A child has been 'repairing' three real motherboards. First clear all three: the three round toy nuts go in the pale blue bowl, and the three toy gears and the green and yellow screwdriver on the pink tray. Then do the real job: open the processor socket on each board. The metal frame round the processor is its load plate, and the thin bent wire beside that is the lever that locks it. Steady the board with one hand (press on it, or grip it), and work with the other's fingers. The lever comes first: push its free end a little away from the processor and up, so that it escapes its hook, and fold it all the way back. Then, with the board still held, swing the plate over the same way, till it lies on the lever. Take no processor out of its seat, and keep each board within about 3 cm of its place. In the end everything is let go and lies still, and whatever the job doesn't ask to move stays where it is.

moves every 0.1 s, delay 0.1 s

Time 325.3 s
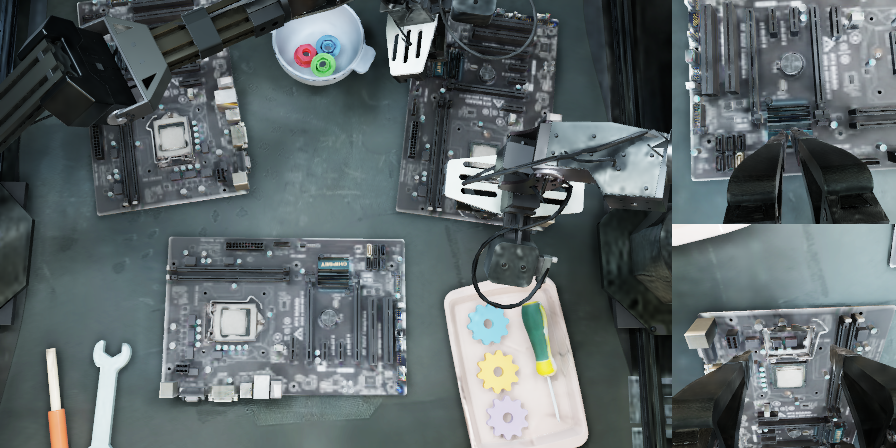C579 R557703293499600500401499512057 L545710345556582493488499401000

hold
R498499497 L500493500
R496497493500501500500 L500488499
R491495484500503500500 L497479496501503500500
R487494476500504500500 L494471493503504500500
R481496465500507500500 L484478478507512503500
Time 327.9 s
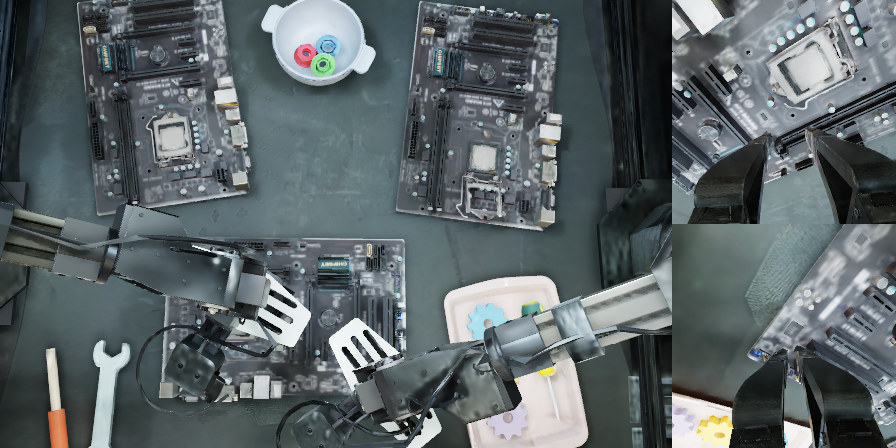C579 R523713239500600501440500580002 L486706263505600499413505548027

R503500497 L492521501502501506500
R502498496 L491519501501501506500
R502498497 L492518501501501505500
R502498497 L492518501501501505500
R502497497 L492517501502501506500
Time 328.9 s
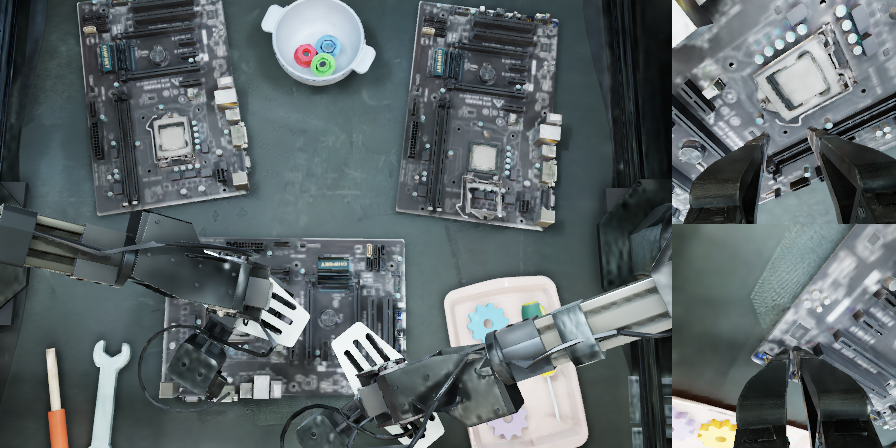C579 R524714238500600501439499579000 L484712263500600500413500549029

hold
hold
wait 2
R500503500 L499505500
R500506500 L498509499500501502500
R499507500 L496512499501501503500
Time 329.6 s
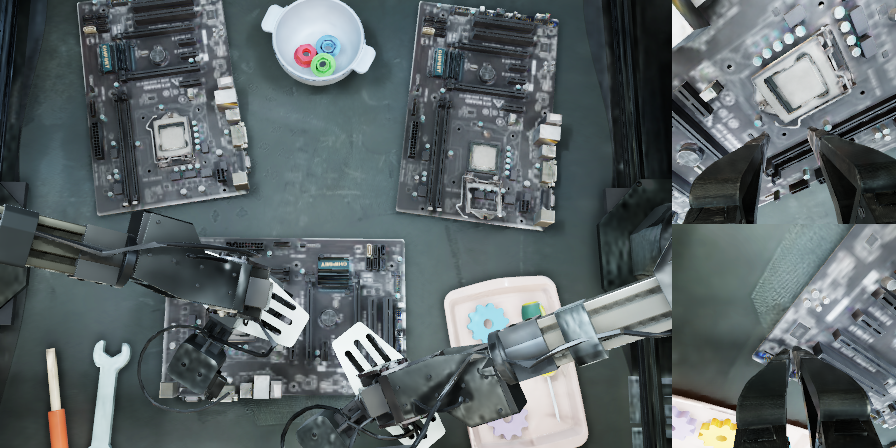C579 R524714238499600500439499579000 L483713263499600500413499549029

R500507500 L496511500501500503500
R501507501 L498506500
R501508501 L498506500
R501509501 L497508500500499502500
R501510501 L495508499500500503500
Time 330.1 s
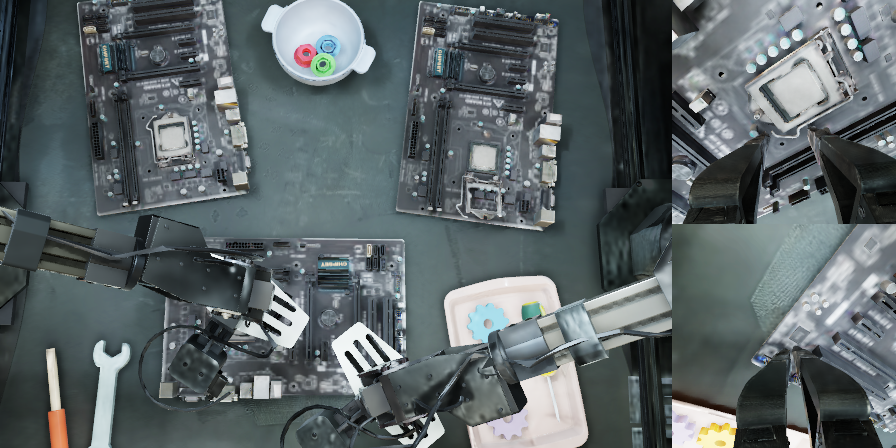C579 R523714238498600500439499579000 L483715263497600500414497550030

R502511501 L494507498499499504500
R502511501 L496503497499499502500
R502511501 L497501497
R502509501 L497502497
R502509501 L497502497
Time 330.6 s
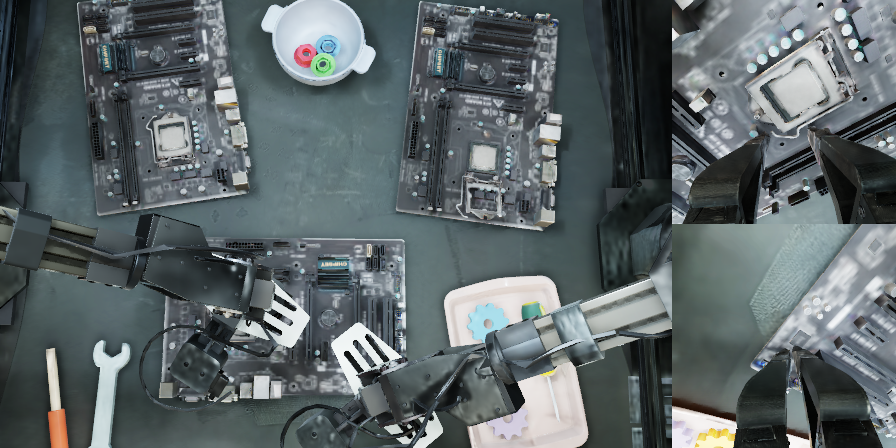C579 R523716238498600500439499579000 L483715263497600500413497550030

R502509501 L497502497
R502509501 L497502497
R502509501 L497502497
R502509501 L497502497
R502509501 L498502497
R502509501 L497502497
R502509502 L498502498
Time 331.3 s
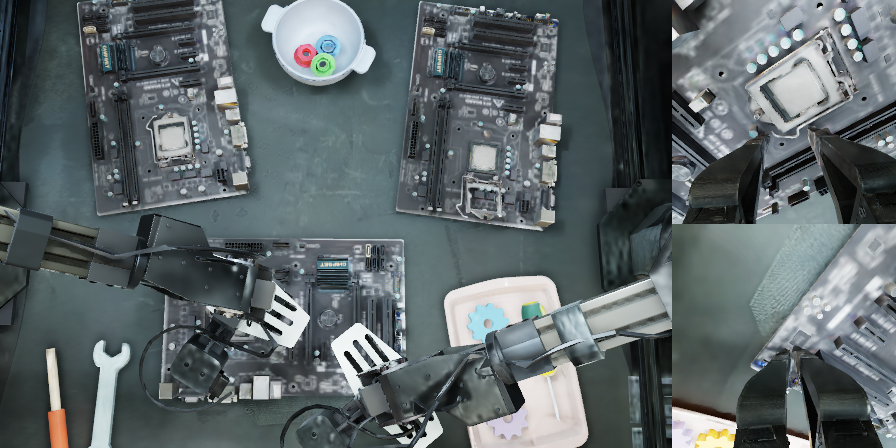C579 R523716238498600500439499579000 L482715263496600500413497550030

R502508502 L498502498
R502508502 L498502498
R502509501 L498502498
R502508502 L498502498
R502508501 L497502498
R502508502 L500504497499499501486
R502508502 L503505497499499501486
R502508502 L500503501500499501491
R502507501 L496501506500499500493
R502507501 L497499506500499498493
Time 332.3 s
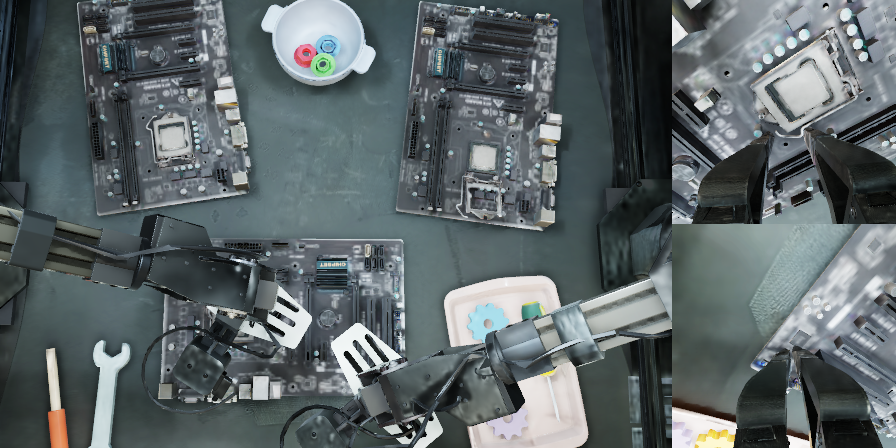C579 R523716238497600500439499579000 L483715263496600499413497549023

R502507501 L499498506501499495493
R502507501 L499495503501500490490
R502507501 L499491500501500486490
R502507501 L498489499500500482504
R502507501 L498487499500500479500
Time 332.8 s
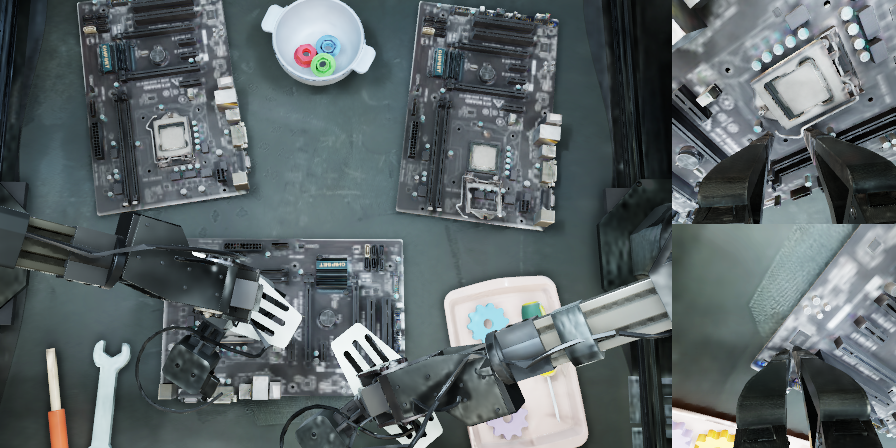C579 R523716238497600500439498579000 L483714263508600499413507549023

R502507501 L498487500500500477500
R502507501 L497486500500500476500
R503507501 L498491502500500488514
R503507501 L500497504500500501513
R503507502 L501501505500500511509
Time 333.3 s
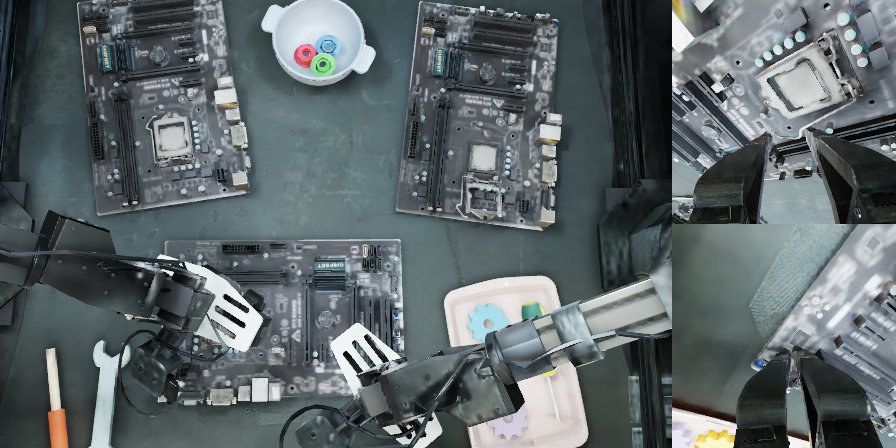C579 R523716238497600500439498579000 L481711262531595499417528549030

R503507502 L504499504500499516500
R503507502 L503497505500498518500
R503507501 L502495506500498519500
R503507502 L499493507500498519500
R503507502 L498490508500498520500
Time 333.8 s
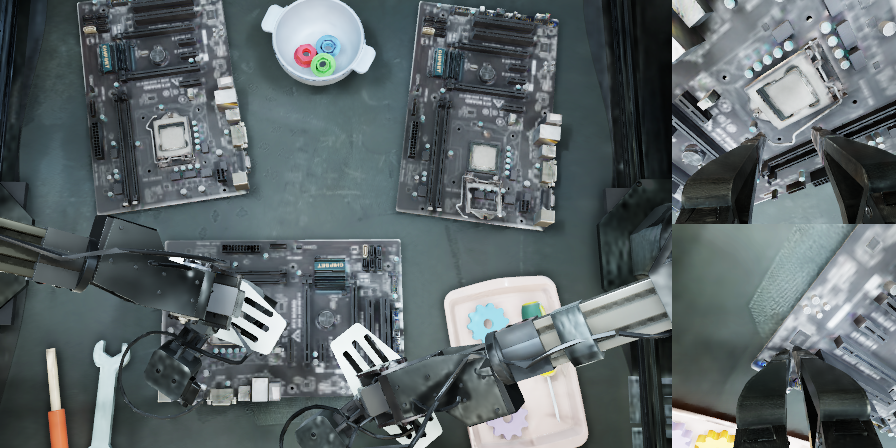C579 R523716238497600500439498579000 L480711261505600499414505550036

R503507502 L494487509500499520500
R503507502 L490484510500499521500
R503507502 L480483510501503513500
R503507501 L471484511502507505500
R503507501 L468487511500509495500
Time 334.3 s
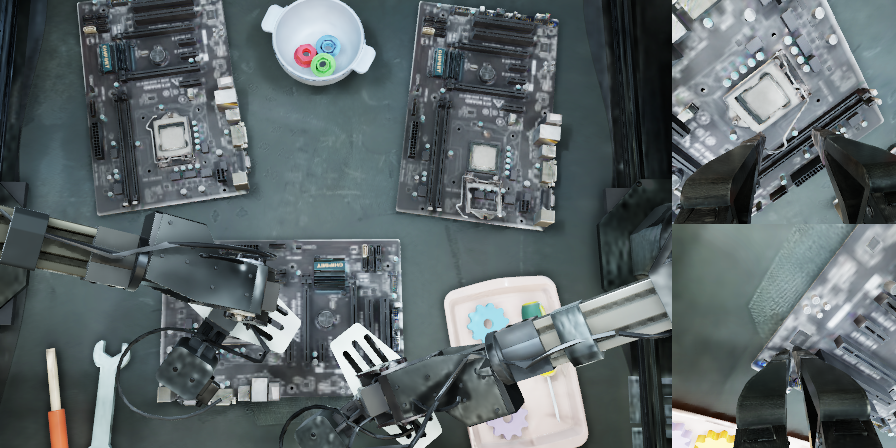C579 R523716238497600500439498579000 L474707262477597499417481552036

R503507501 L468489510499510490500
R503507501 L470498509499511489500
R503507501 L473506507499511489500
R503507501 L479512507499511489500
R503507502 L485514506499511489500
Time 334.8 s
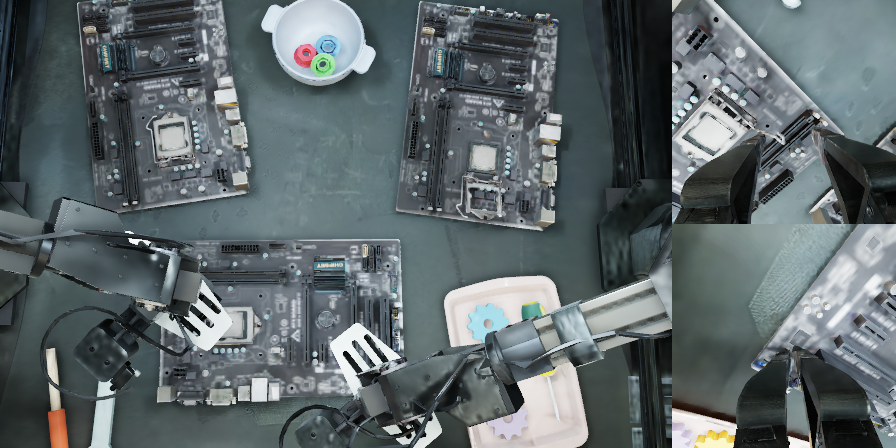C579 R523716238497600500439498579000 L459707264487599500425490565036

R503507502 L492513505500512489500
R503507501 L496512505500513490500
R503507501 L500509507500512493500
R503507501 L500509510501511498500
R503507501 L508499504501514500504
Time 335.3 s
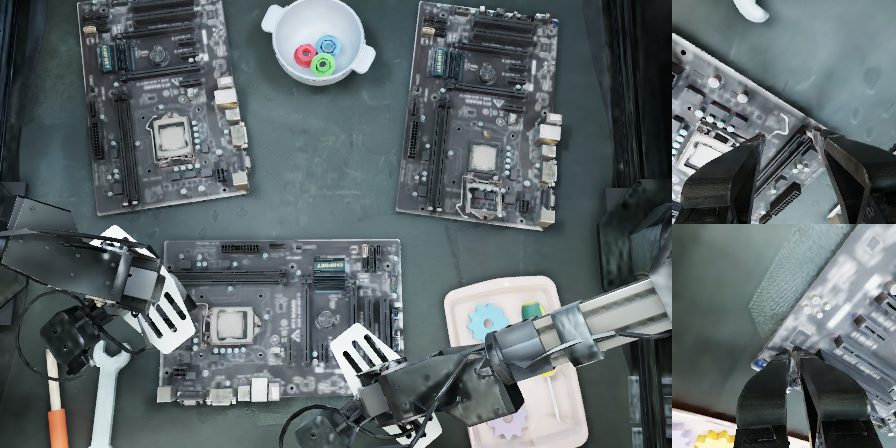C579 R523716238497600500439498579000 L456711264500600499438500578036

R503507501 L516489497501517499500
R503507501 L527487492501518499509
R503507501 L537486487500518498507
R503507501 L542493485500518498509
R503507501 L541497487500516498506
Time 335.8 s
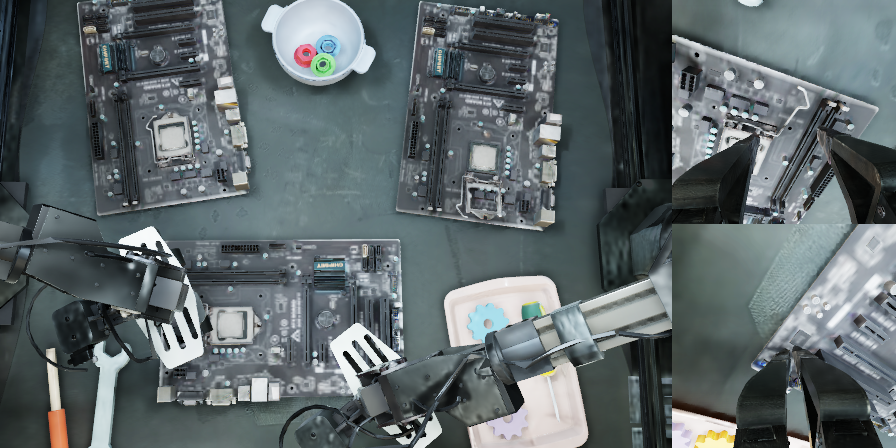C579 R523716238497600500439498579000 L464708261498600500461499592047

R503507501 L536499490500512498500
R503507501 L531499493500511498506
R503507501 L526500495500510497506
R503507501 L522501496500509497500
R503507501 L519500497500508497500
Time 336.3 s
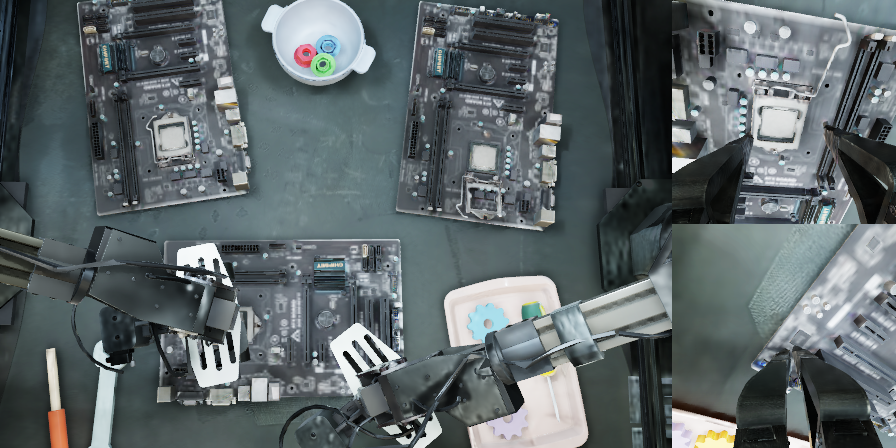C579 R523716238497600500439498579000 L475710257498600500480500598056

R503507501 L518499498500507498500
R503507501 L515498499500505498500
R503507501 L513499501500506497500
R503507501 L512500502500507497500
R503507501 L513501502500508497500
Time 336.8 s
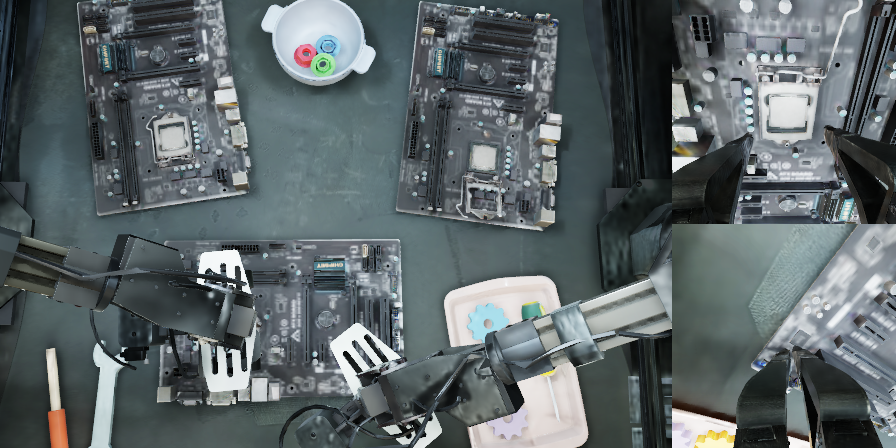C579 R523716238497600500439498579000 L479712255497600500490500600056

R503507501 L514500503500508496500
R503507501 L511499503500505497500
R503507501 L509497503500503497500
R503507501 L509495504500500497500
R503507501 L508496504500500497500
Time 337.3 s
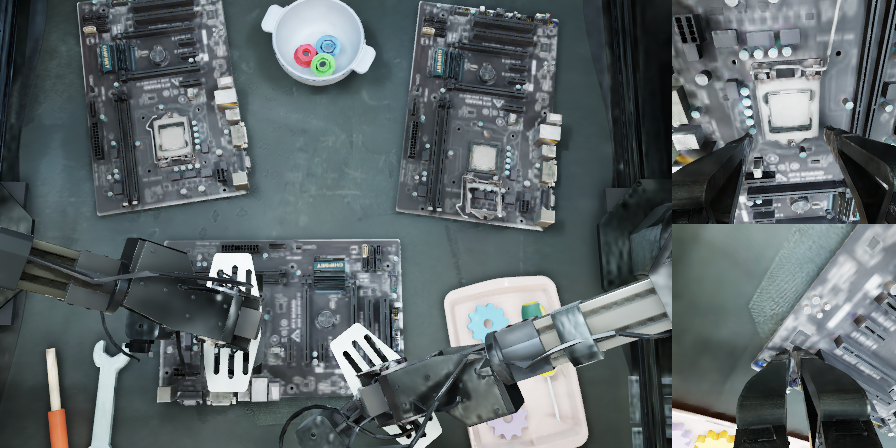C579 R523716238497600500439498579000 L481713255498600500500500600056

R503507502 L508495504501500497500
R503507501 L508495504501500497500
R503507501 L506496503
R503507501 L505497503
R503507501 L503497503
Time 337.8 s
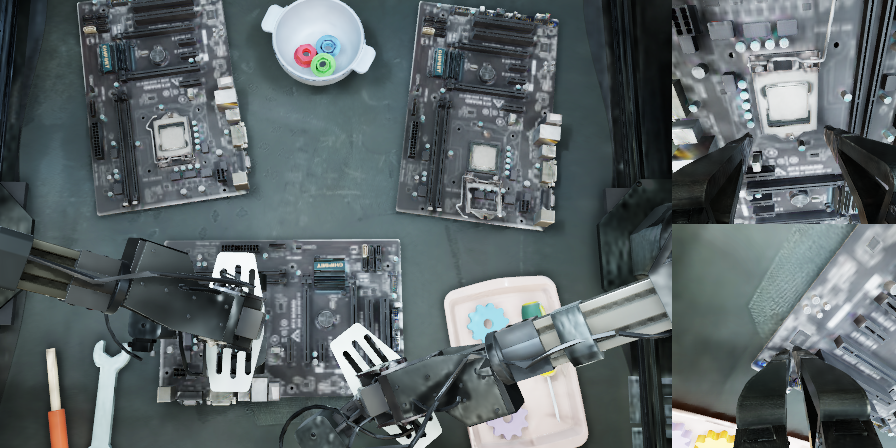C579 R523716238497600500439498579000 L482713255499600500501500600056

R503507501 L502498502
R503507501 L501498502
R503507501
R503507501
R503507501
R503507501
R503507501
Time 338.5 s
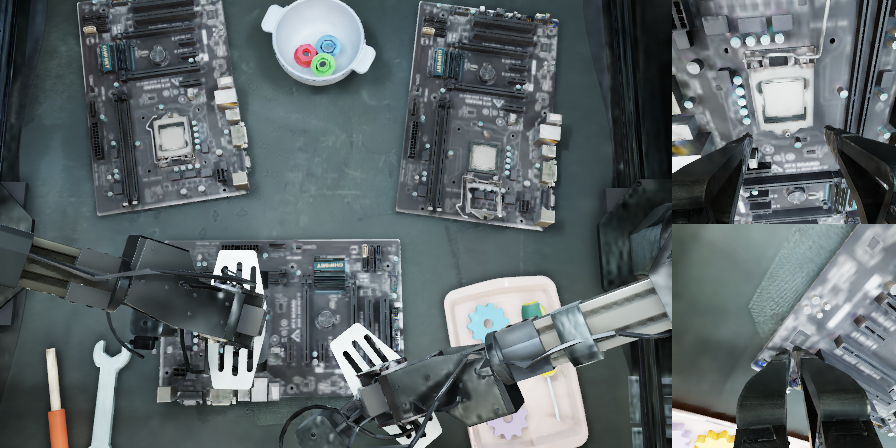C579 R523716238497600500439498579000 L483712256500600500500500600056

R503507501
R503507501
R503507501
R503507501 L499503499499497501500
R503507501 L499506498499496501500
R503507501 L498507498499496501500
R503507501 L497509499500498502500
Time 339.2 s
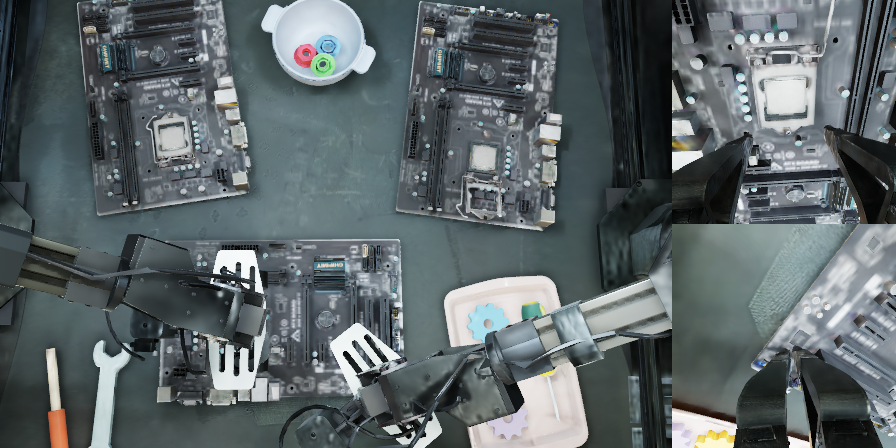C579 R523716238497600500439498579000 L483712255501600500497500600056

R503507501 L496511500500499503500
R503507501 L495511500501501504500
R503506501 L496510501501501503500
R503507501 L496508500
R503507501 L497507500
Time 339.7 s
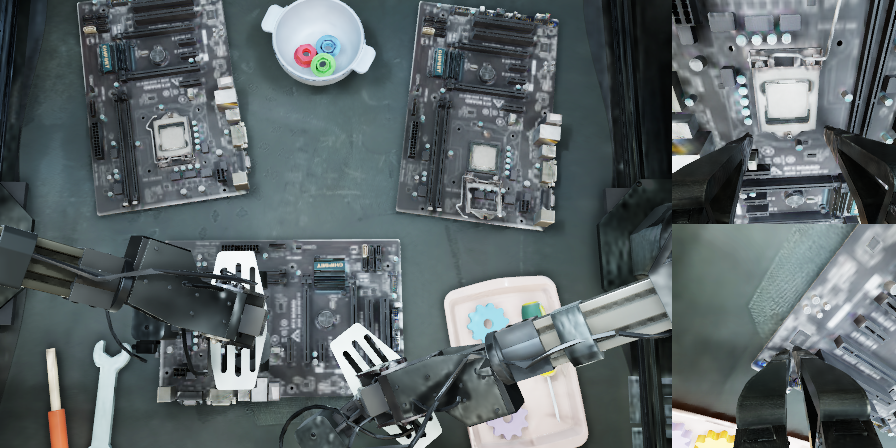C579 R523716238497600500439498579000 L483713255500600500496500600056

R503507501 L497507500
R503507501 L497507500
R503507501 L497505500
R503507501 L498504500
R503507501 L498502499
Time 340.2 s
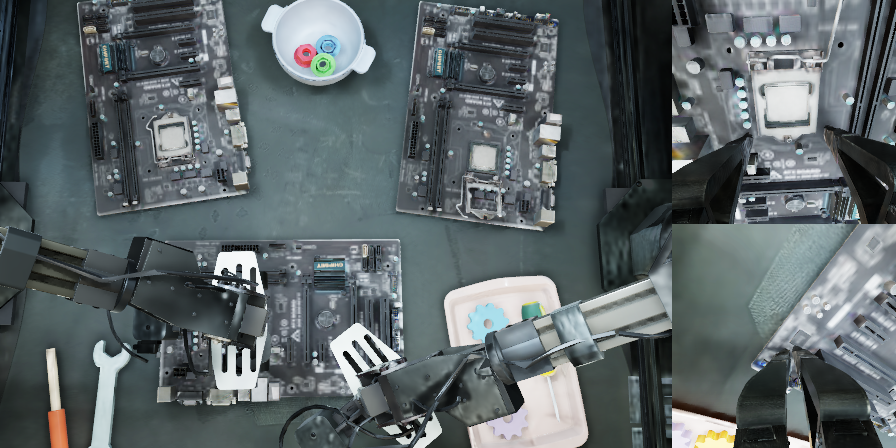C579 R523716238497600500439498579000 L482714255499600500496500600056

R503507501 L498502499
R503507501
R503507501
R503507501
R503507501
R503507501
R503507501 L500500500500501500484
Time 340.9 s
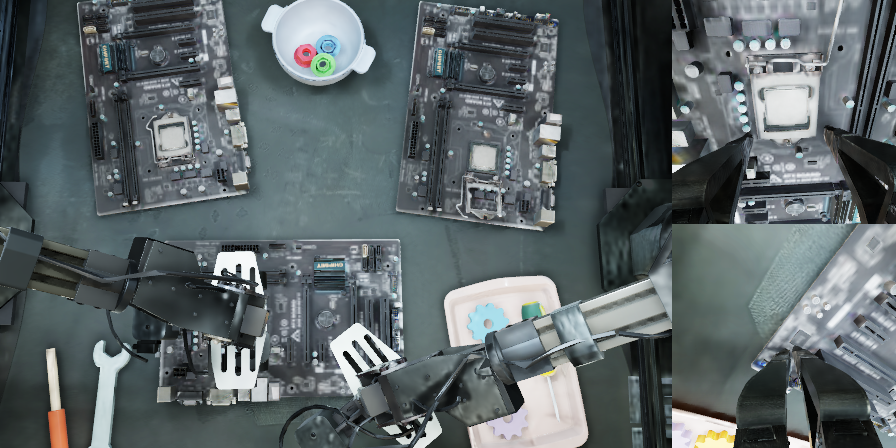C579 R523716238497600500439498579000 L482715255498600500496500600056

R503507501 L500500500500500501484
R503507501 L500500501500500500491
R503507501 L500500501500500500494
R503507501 L500500501500500500494
R503507501 L500500501500500500494
R503507501 L500494499500500500504
R503507501 L501489498500501499500
R503507501 L499484498
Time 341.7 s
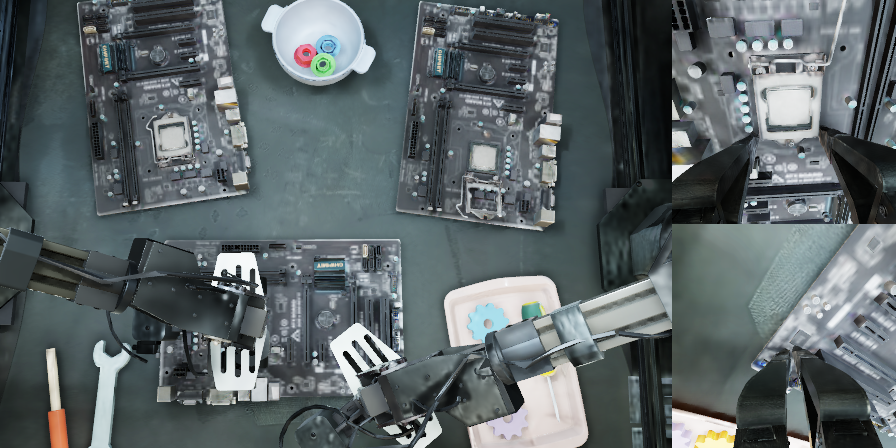C579 R523716238497600500439498579000 L482715255498600500497500600047

R503507501 L498480497
R503507502 L491479499500499500500
R504507501 L486479500500498501500
R504507501 L481478500
R504507501 L478479500
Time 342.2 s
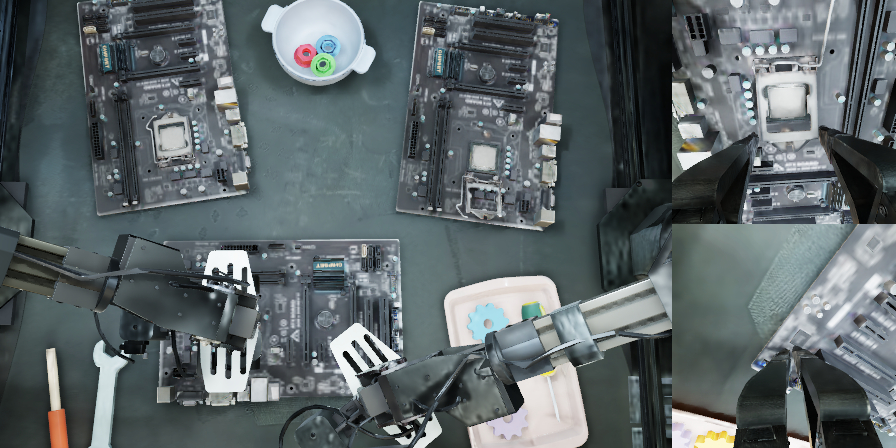C579 R523716238497600500439498579000 L480709255498600500497500600047

R503506501 L474480500
R503506501 L471483500
R504507501 L469489500
R504507501 L469494500
R504507501 L471500500
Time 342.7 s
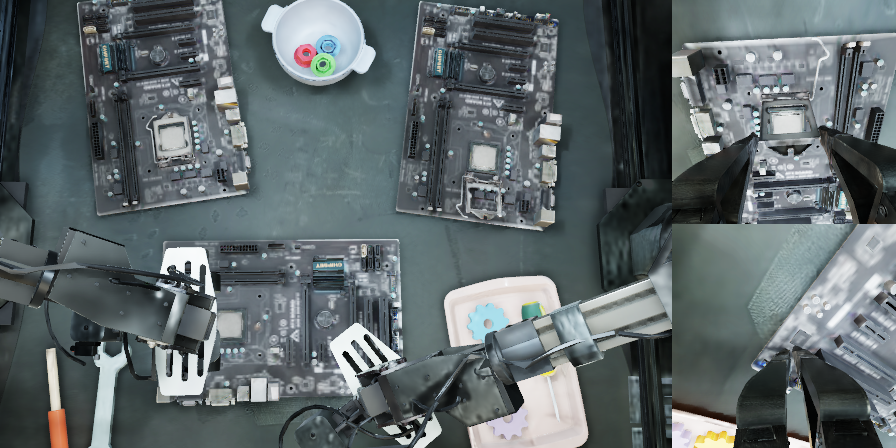C579 R523716238497600500439498579000 L468703255497600500497500600047

R504507501 L473504499
R504507501 L476507499
R504507501 L478510499
R504507501 L482510499
R504507501500500497500 L485511499
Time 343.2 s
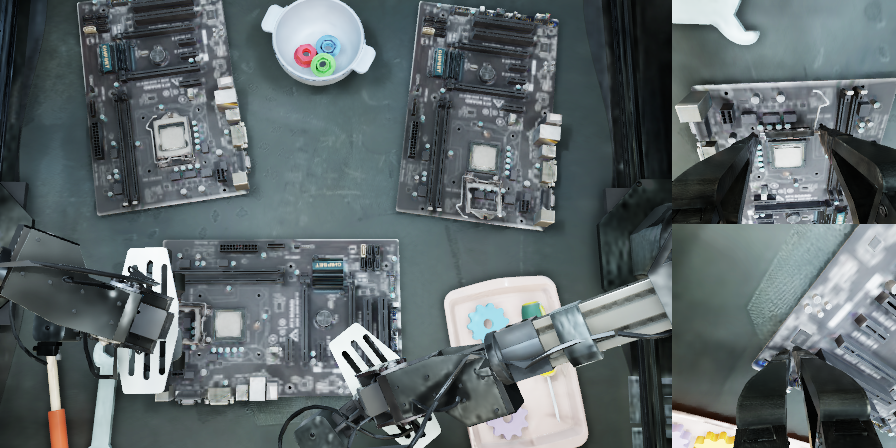C579 R522716238497600500439498579000 L459705255498600500496500600047

R504507501500500497500 L488510499
R505507501501500497500 L489510499
R505506501 L492507499500500501514
R504504501 L493504499500500501510
R504501501 L497498500501500499506
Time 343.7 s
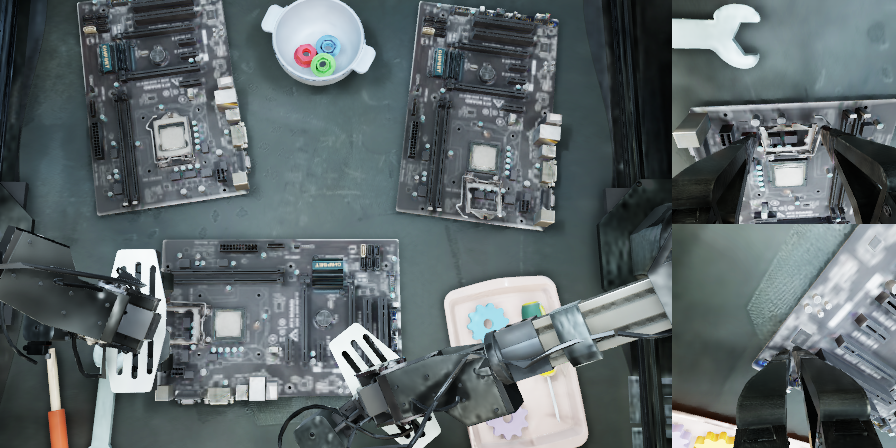C579 R522716238497600500439498579000 L456708255498600500497500600054

R504497501 L499492500501500497500
R504493501 L502486499
R502488500 L504482497499500498500
R500489500 L505486496
R498489498 L506491496
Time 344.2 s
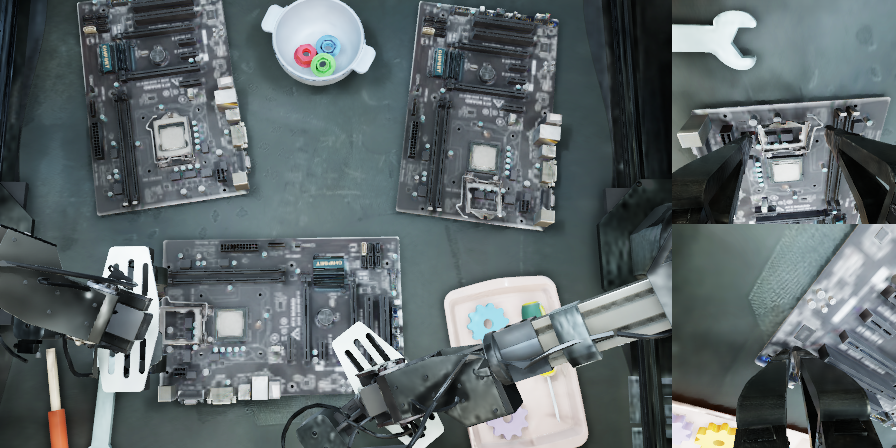C579 R525715238500600502439499579000 L455705255499600501497499600057

R497491498 L505495497
R497491498 L505495497
R497491498 L505496497
R497491498 L505496497
R496492498 L504497497
R498496498 L503498498
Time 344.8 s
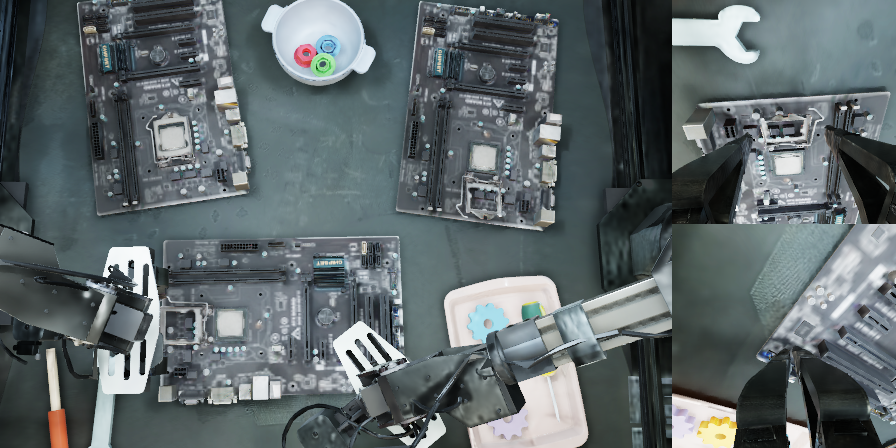C579 R525714238500600502439499579000 L456703255500600500497500600057

R499498499 L502499499
hold
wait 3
R499493500 L499498502500497500500
R499486500 L499496506500494500500
R499470503499501500500 L497495514500485501500
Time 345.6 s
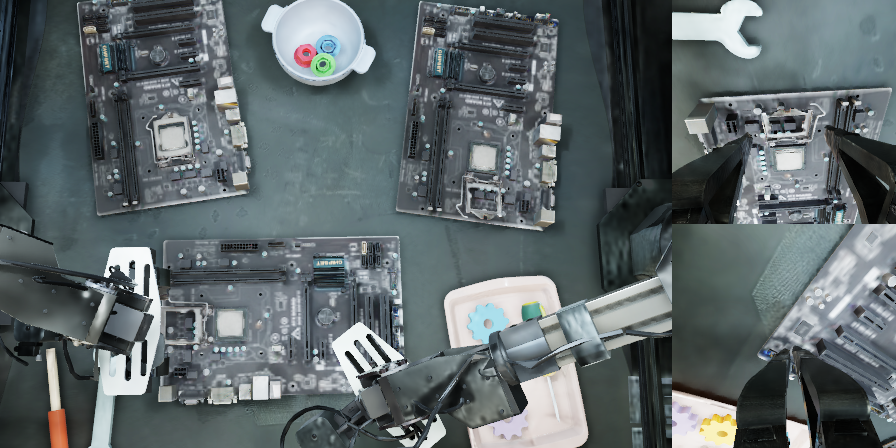C579 R524712238500600501439499579000 L456703255501600500496500600057

R499459505 L497494521500477501500
R492461519499506502500 L495497532500466501500
R486471533498510503500 L492501539500460501500
R475485558496516506500 L490504544500454502500
R467494573495521507500 L489504546500451502500
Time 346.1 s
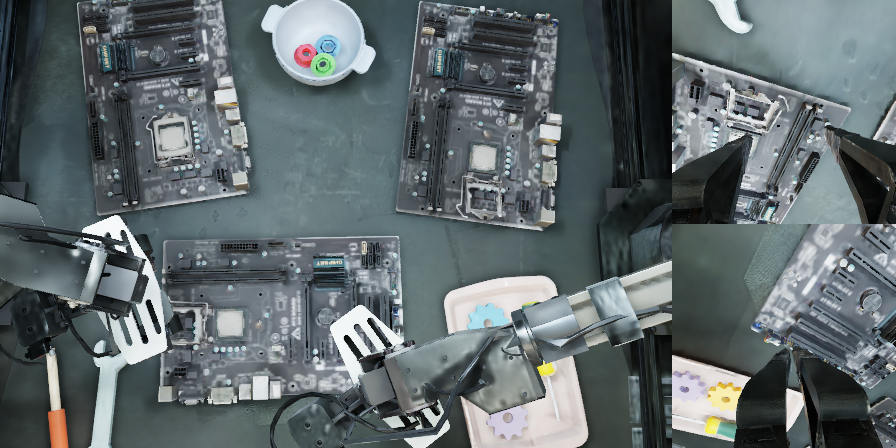C579 R521697243496600498444499583000 L456700265502600500453501588057

R463500585496523509500 L489505547500449502500
R463503589496524509500 L489505547500449502500
R461504589496523510500 L489505547499449502500
R460505589497522511500 L489504546499449502500
R461506589498520511500 L489504546499448502500
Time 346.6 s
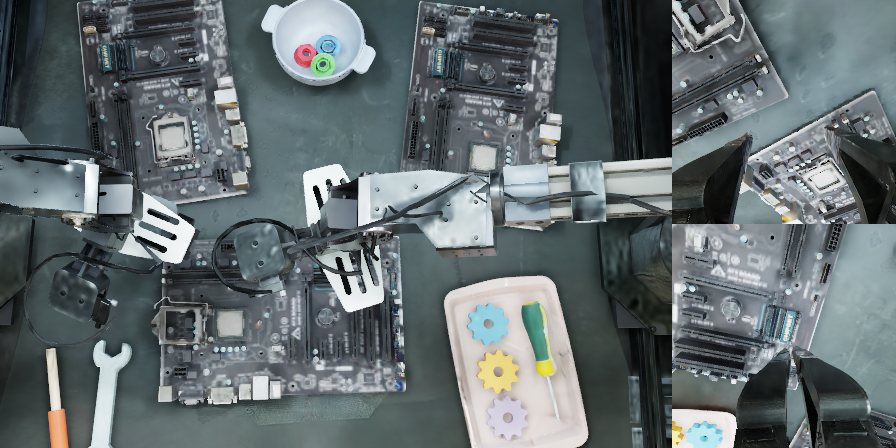C579 R504695278480598495474499597000 L453700285502600500404502529057

R461506589498519511500 L488504545499448502500
R462506589498518510500 L489504544499448502500
R462506589499517510500 L491504544499449502500
R462506590500515511500 L493503545499450501492
R462505590500514511500 L493503545499450501492
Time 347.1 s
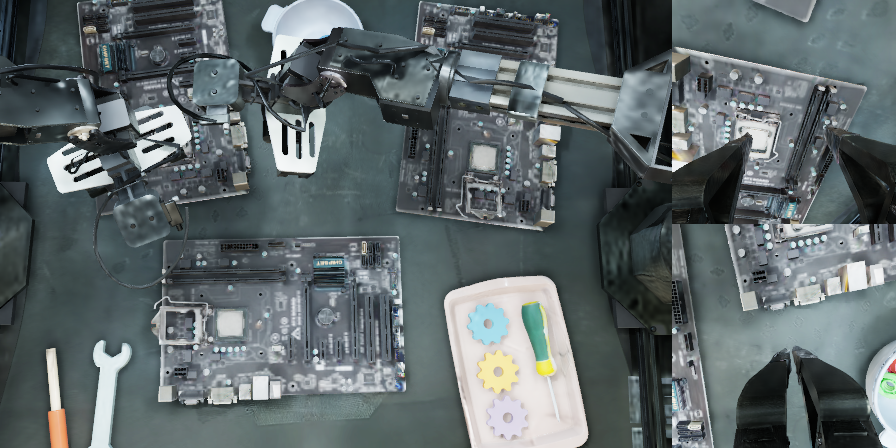C579 R486695314462593501501499600000 L449700304501600500413501451056

R462504591501514511500 L494502541499455501491
R463504591501513511500 L494503537499460501495
R468508581501511510500 L496506529499470501493
R473511572501509509500 L496510523500476501500
R482521553501507506500 L498517514500486500494
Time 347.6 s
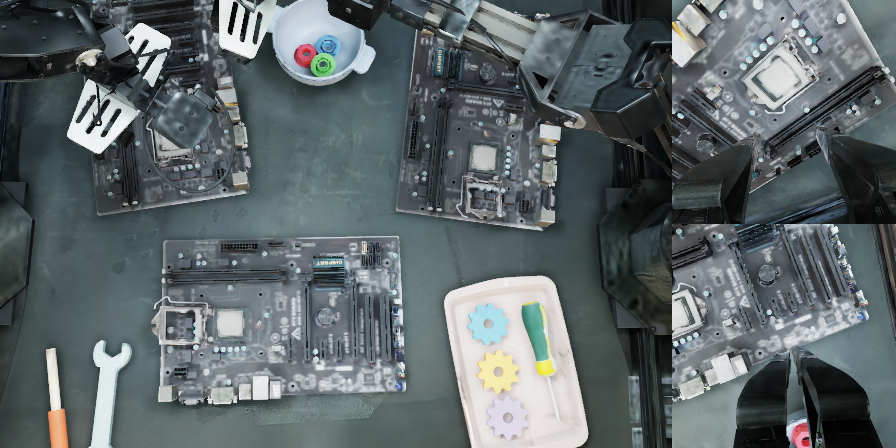C579 R468696350448585510518499598000 L447702319500600499456500410043

R488529537500505504500 L499522509500492500500
R494534520500503502500 L498525504500496501494
R498535511 L495526501499497502495
R501526508 L494521499499498502493
R504522506 L495516499499498501495
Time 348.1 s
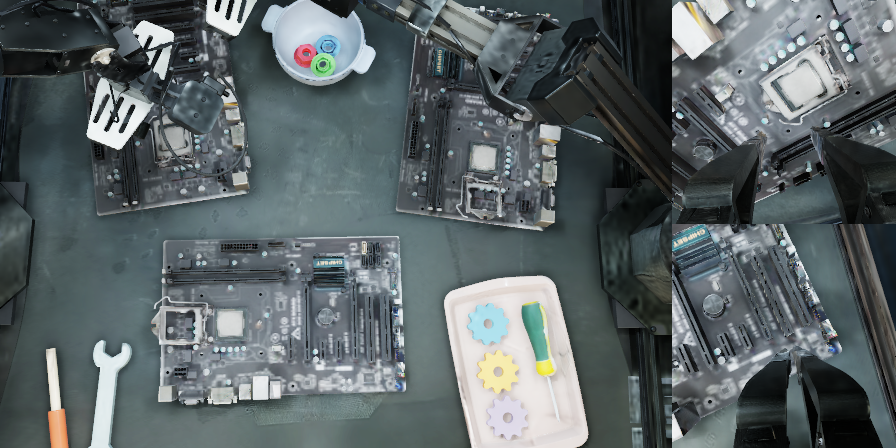C579 R463707361444582514522499597000 L448709322502600500464501407034

R504515505 L494510499
R504510506 L494507499
R504507506 L494506499
R504506505 L493506499
R504505504 L494505500
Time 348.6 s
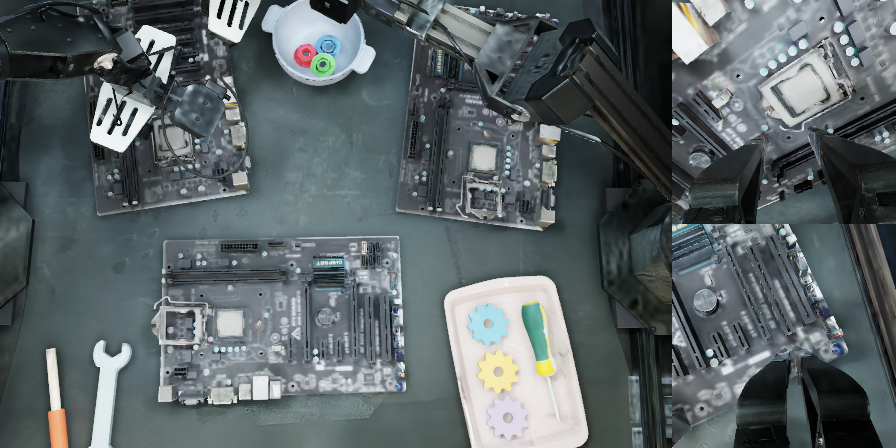C579 R463711361444582514523499597000 L448711322502600500464501407030

R504505505 L495504500
R504503506 L497503499
R503502505
R502502503
hold
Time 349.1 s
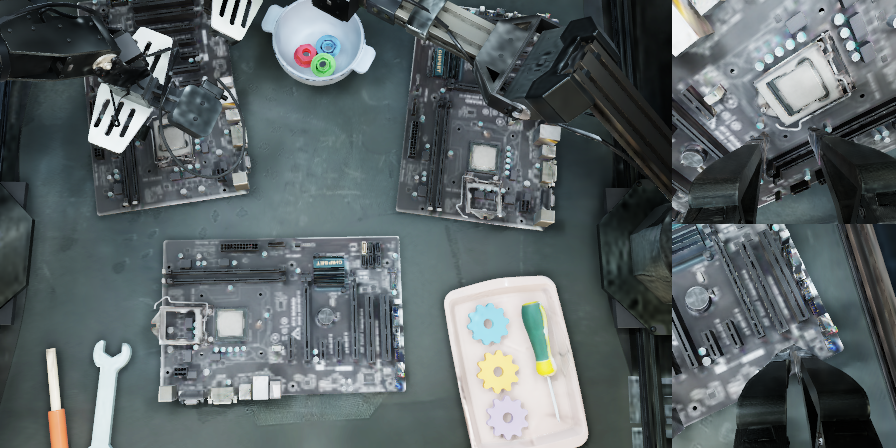C579 R464712362445582514523499597000 L446712322501600500466500406030

hold
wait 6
R500502500 L498504500500500502500
R499505499 L496509500499500503500
R499506499 L496511498498500504500
R500506499 L496510497498501504500
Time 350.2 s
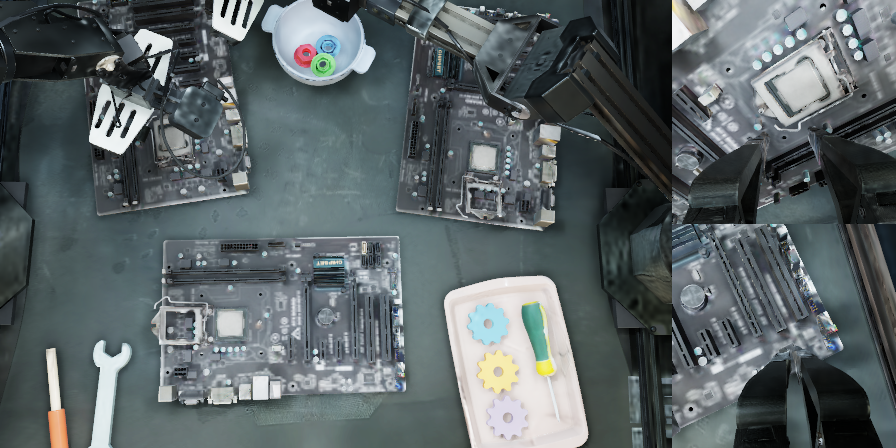C579 R464713362445582514524499597000 L445714322498600499466498406030

R499503499 L498506498
R499504499 L498505499
R499504499 L498505498499500502500
R499505499 L500505497498501501500
R499505499 L503504496498501500500
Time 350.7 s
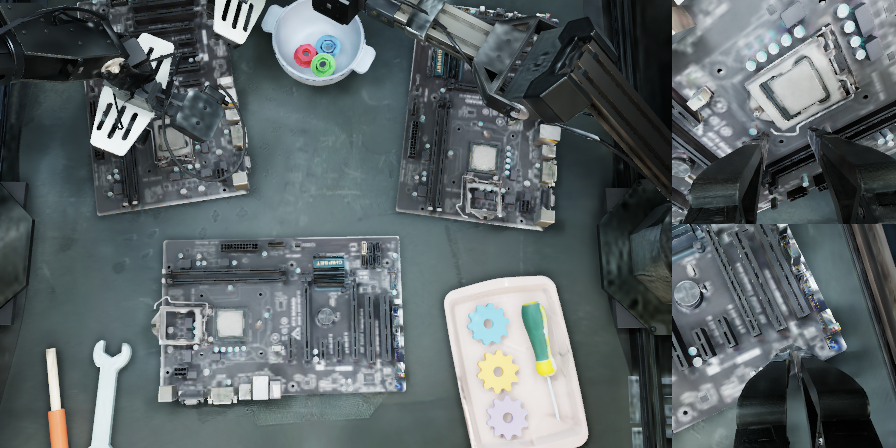C579 R464715362445582514524499597000 L445716322496600498466496406030

R499506499 L505501497499501498500
R500507499 L506499498
R500507499 L506500497
R501507498 L505501497
R501507498 L505501498
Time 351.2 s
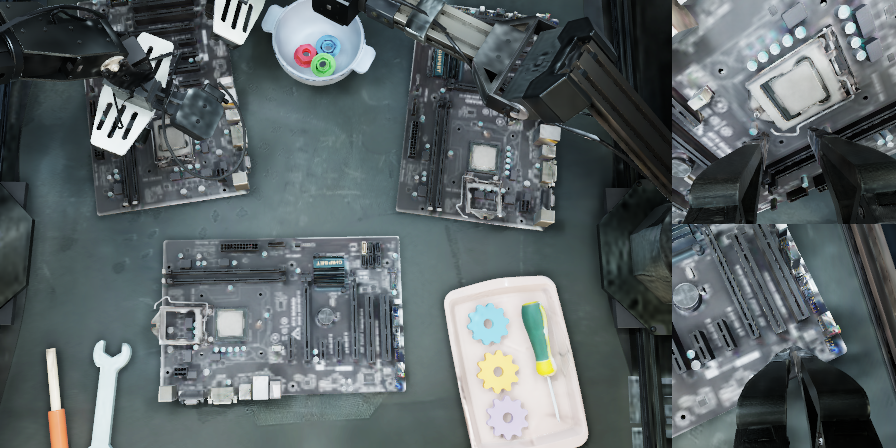C579 R463715362444581514524499597000 L445716322497600497467496406030

R501507498 L504501497
R501506498 L504501497
R501506498 L504501497
R501506498 L505501498
R501506498 L505501498
R501506498 L504501497
R502506499 L505501498
R502506499 L505501498
R501505499 L505501498
R501505498 L504501497
R501506498 L504501497
R502506499 L504501497
R502506499 L505501498
R502506499 L504501497
R501505498 L504501497
R501505499 L504501497
R501506498 L505501498
R502506499 L504501497
R502506499 L505503501499501499486
R501505499 L507503504499501499486
R501505498 L502503499499501500492
R502506499 L499501495499501500494
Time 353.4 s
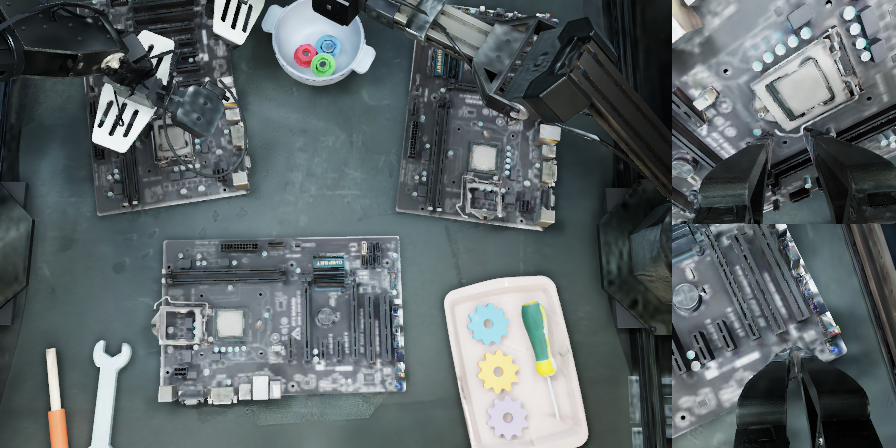C579 R463715362444581515524499597000 L445716322498600497467496406022

R502506499 L499499494502502500494
R501505499 L500498493504502501494
R501505500 L501495495509502502504
R502506499 L501492496514503503500
R501505498 L501489496518503503500
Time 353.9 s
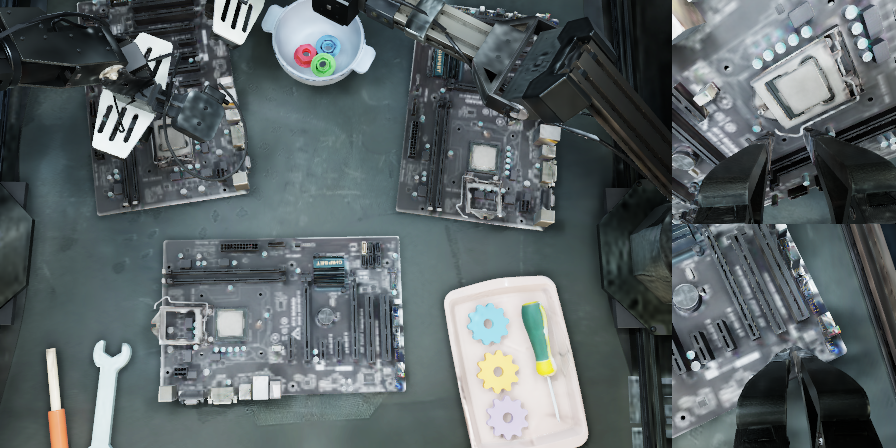C579 R463715362444581515524499597000 L445715322496600504468503405022

R501504498 L501488496521503504500
R501505500 L502487496522504504500
R501504499 L502487495523504505500
R502506499 L506490496511504501514
R501504500 L509493497499504498514
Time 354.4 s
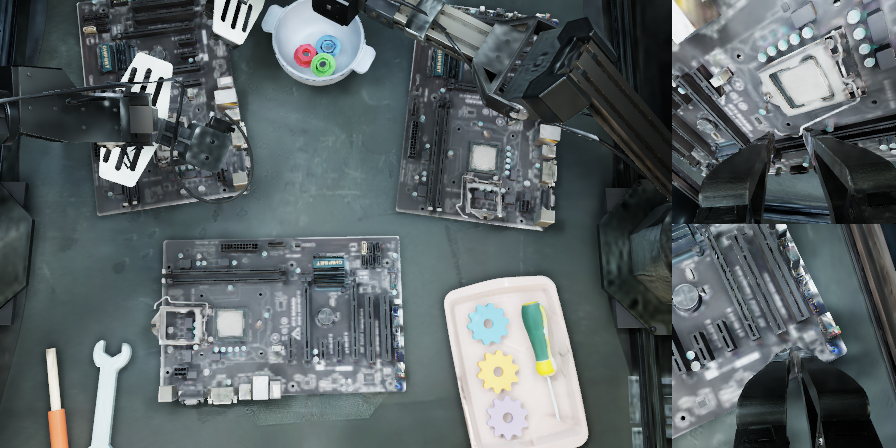C579 R463715362444581515524499597000 L445711322491594533468528410024

R501504500 L508496498488502495510
R502505499 L507497501483500494500
R502505500 L506498499480499495500
R501505499 L504499496479499496500
R502505500 L504496493479499496500
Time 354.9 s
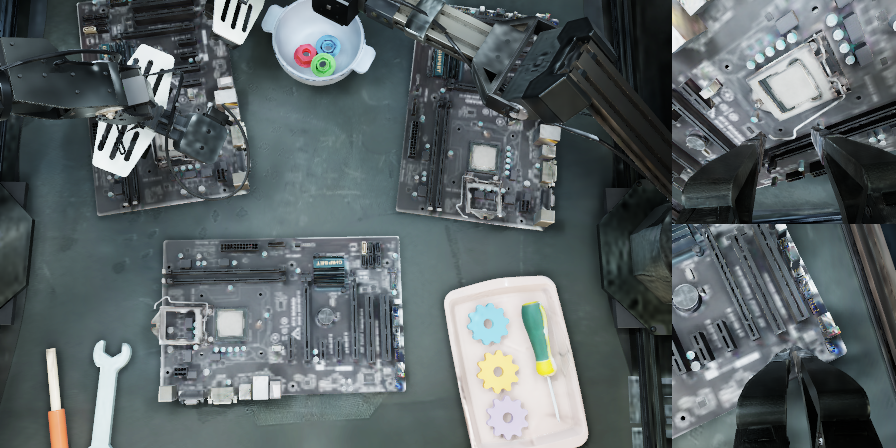C579 R463715362444581514524499597000 L446711320495599513465511407035

R501505498 L504493492478499496500
R501505498 L505488488478500496500
R502505500 L504485485478500496500
R502505499 L503484473485504495500
R502505500 L502484463492508494500
